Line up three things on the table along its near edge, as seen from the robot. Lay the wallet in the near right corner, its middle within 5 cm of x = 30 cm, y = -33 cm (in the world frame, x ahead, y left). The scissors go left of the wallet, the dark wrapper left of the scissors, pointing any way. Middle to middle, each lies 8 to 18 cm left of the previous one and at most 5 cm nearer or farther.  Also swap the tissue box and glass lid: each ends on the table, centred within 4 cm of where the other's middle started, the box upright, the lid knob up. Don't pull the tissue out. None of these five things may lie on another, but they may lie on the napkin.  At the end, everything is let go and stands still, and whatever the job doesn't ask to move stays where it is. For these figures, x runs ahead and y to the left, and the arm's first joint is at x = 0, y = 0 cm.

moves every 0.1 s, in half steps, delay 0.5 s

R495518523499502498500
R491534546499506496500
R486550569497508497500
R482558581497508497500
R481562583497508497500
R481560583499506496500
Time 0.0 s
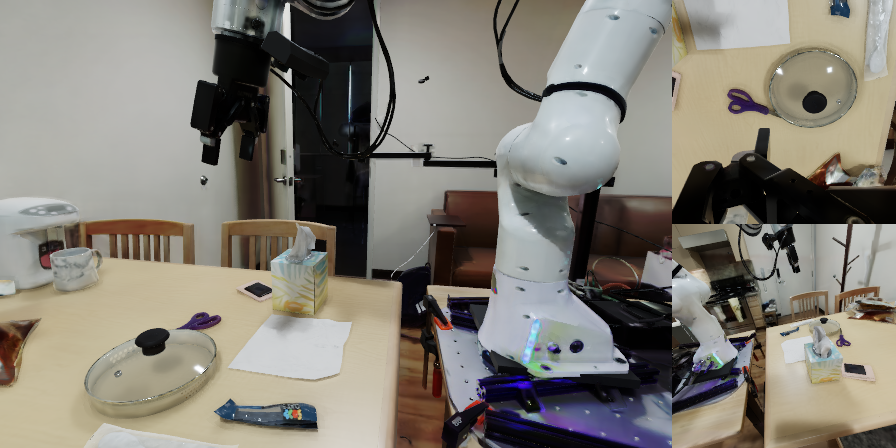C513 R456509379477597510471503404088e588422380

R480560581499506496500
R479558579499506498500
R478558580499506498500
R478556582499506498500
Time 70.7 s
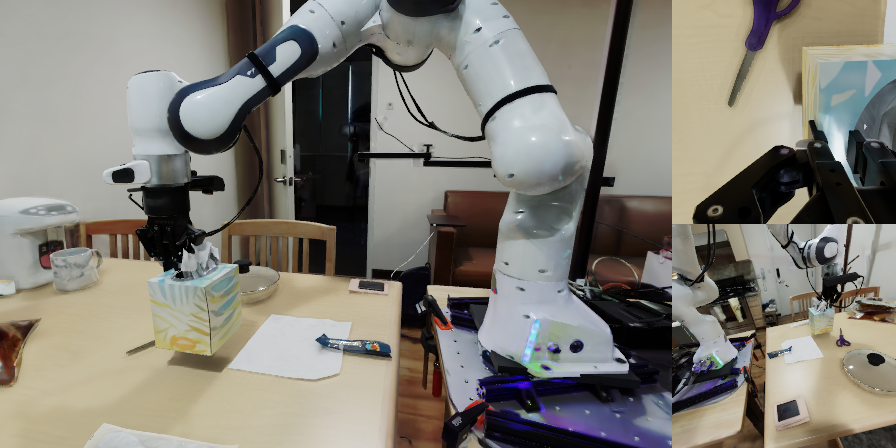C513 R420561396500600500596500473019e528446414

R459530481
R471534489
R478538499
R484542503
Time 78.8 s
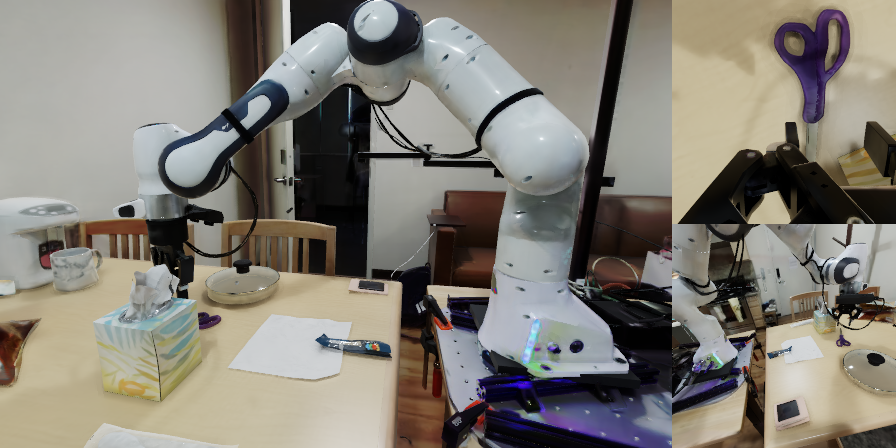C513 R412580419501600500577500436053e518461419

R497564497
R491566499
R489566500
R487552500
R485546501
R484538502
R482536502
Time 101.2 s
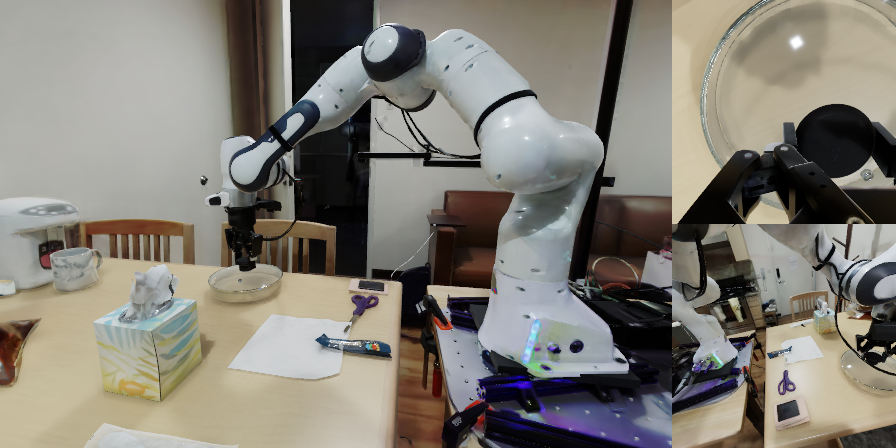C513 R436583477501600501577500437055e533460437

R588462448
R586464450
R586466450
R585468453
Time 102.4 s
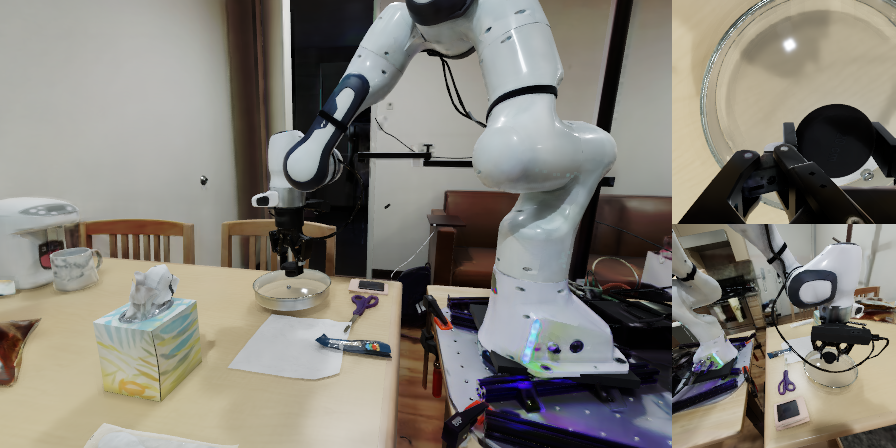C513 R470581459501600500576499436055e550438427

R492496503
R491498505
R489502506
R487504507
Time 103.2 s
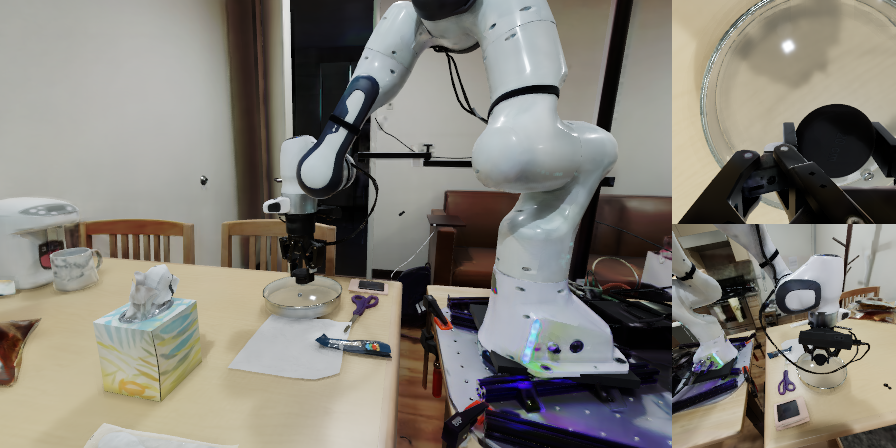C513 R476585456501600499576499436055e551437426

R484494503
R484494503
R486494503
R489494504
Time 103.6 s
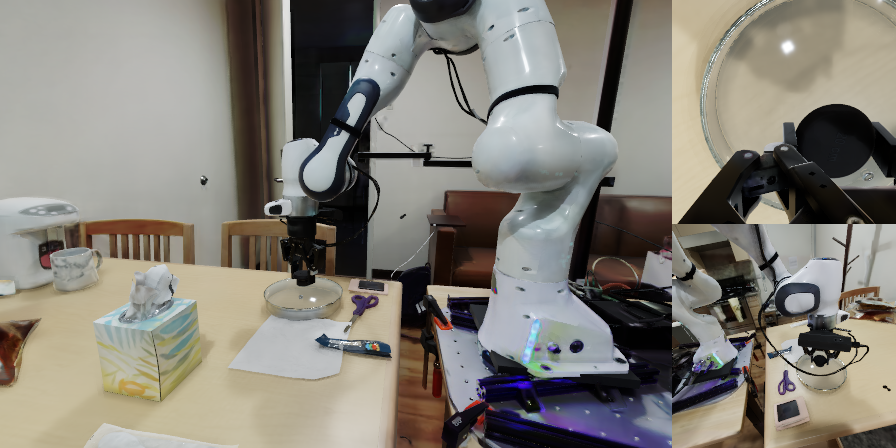C513 R476586456501600499577499436055e551437426

R491496505
R494496506
R498498505
hold
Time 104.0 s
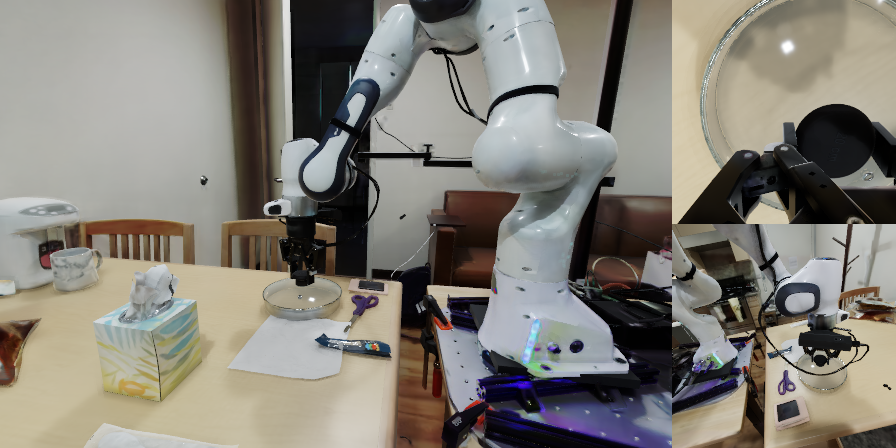C513 R475586456500600500577500436055e551438426

hold
hold
hold
hold
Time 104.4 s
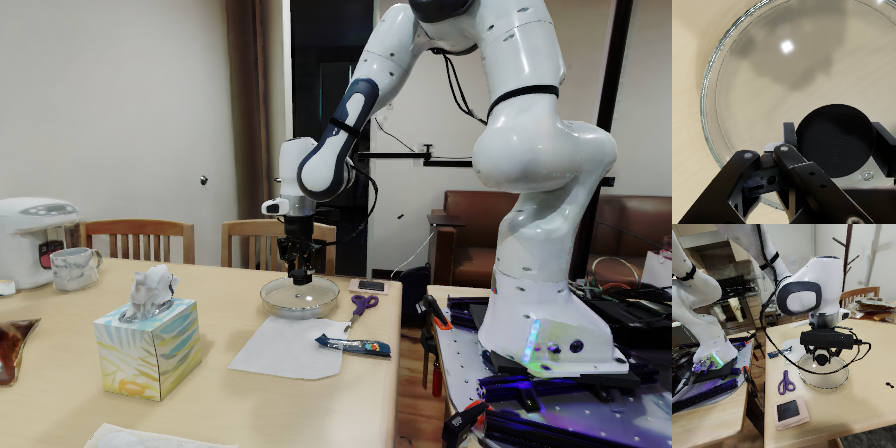C513 R474585456499600500577501436055e551438426

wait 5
R504498499499498498525
R502498499499498498525
R500496500499500498525
R504494499499498498518
R506470494497498499509
R508444493
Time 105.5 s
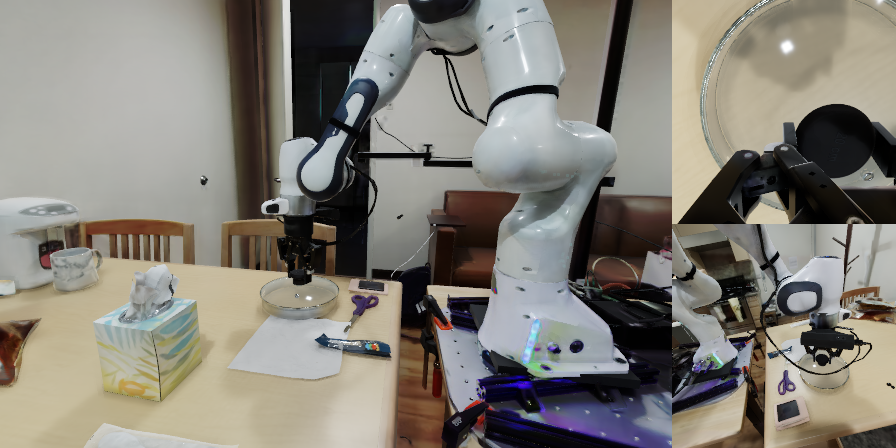C513 R474585457500600500577500436055e551438426

R508418493
R511404496
R514402497
R515404495
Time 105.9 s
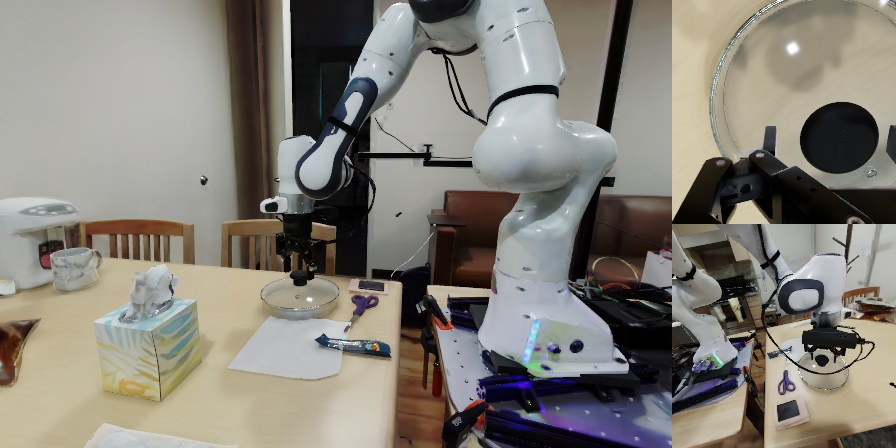C513 R473584457500600501577501436080e551437425

R517406494
R517408494
R515438495
R513466495
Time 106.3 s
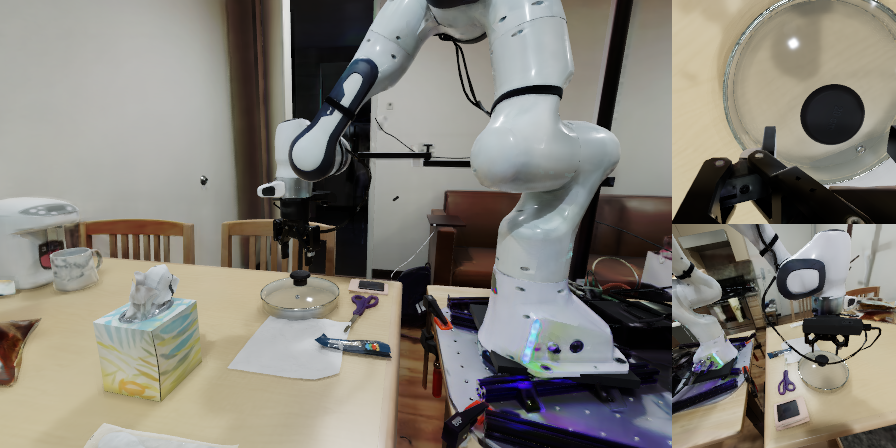C513 R472571457500600501577500436080e555432418

R513492495
R511506494
R511512496494500502500
R509512495494500502500
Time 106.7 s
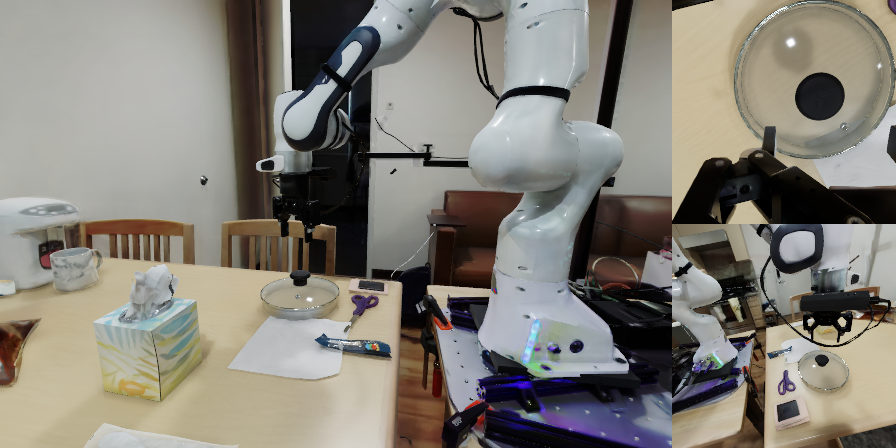C513 R472557457501600501577500437080e559427409

R509510495
R505508496
R499506498
R497502499
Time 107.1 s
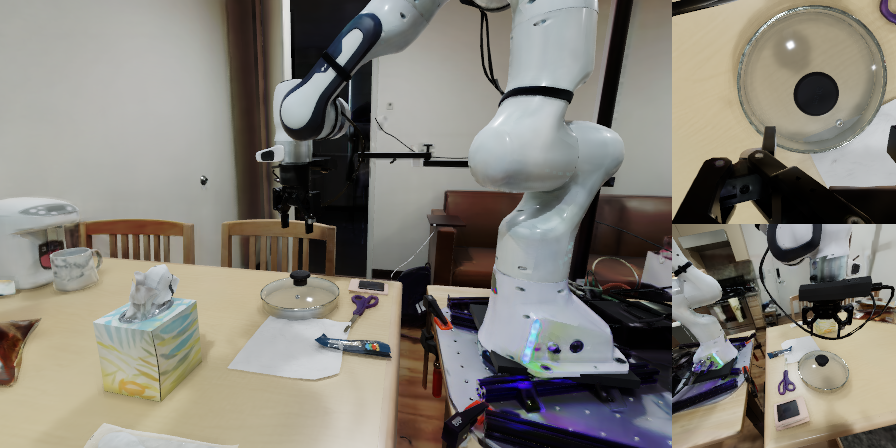C513 R473554457501600502577501437080e560426406

R496502499
R494500502
R497500503
R497500503
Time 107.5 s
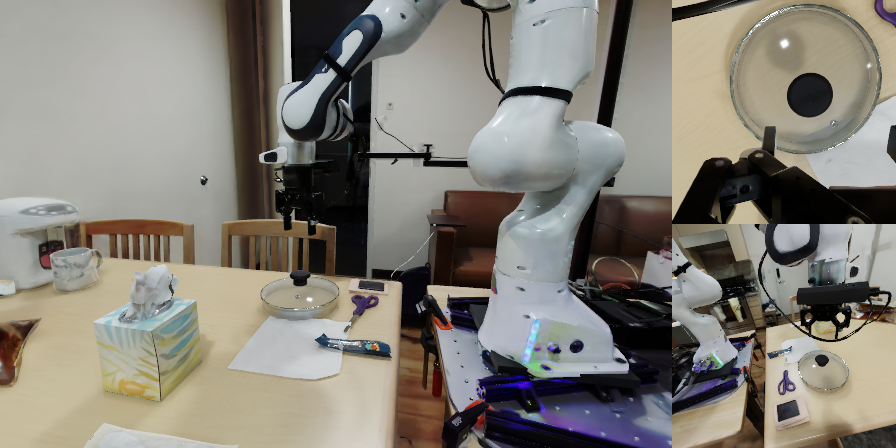C513 R475555457501600499577499437080e560426406

hold
hold
hold
hold
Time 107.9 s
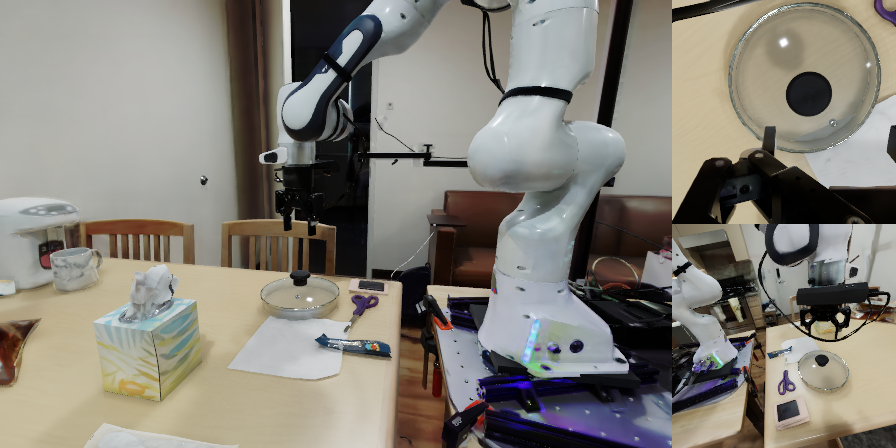C513 R474555456500600500578499437080e560426406

hold
hold
hold
hold
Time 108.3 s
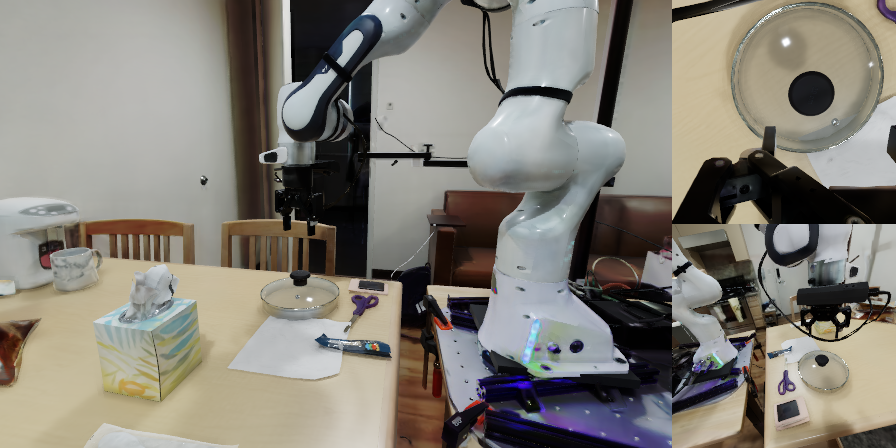C513 R474555457500600500578500437080e560426406

hold
hold
hold
hold
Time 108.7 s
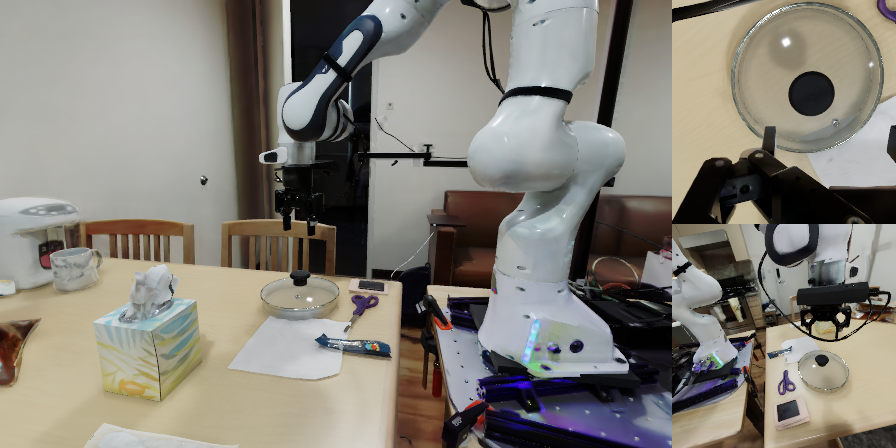C513 R474555457500600500577500437080e560426406

hold
hold
hold
hold
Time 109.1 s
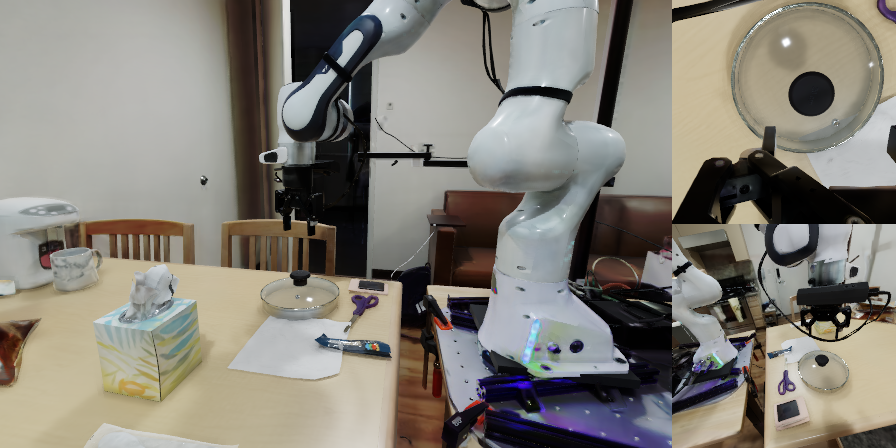C513 R474555457500600500577500437080e560426406

done
